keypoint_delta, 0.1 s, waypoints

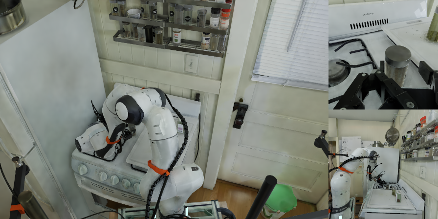R -199 1138 1066, 66 33 67, 71 0 -70, 61. Camera 1236, 0 68 73, 100 0 0

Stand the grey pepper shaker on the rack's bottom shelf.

R506511508487504506498504504
